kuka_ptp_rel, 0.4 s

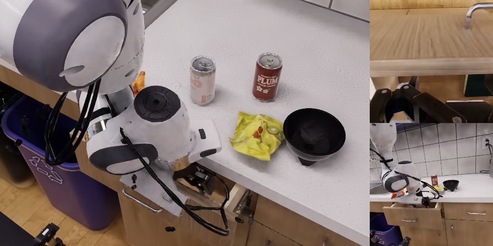R joints -20 30 18 -145 35 192 -45, 480 -63 112, 26 1 -96, -4 100 0, 87. Camera 17 -383 953, 54 38 -75, 57 -82 0

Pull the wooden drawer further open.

PTP_REL {A1 4.80, A2 -5.38, A3 -4.95, A4 -6.72, A5 2.27, A6 -4.66, A7 -0.62}
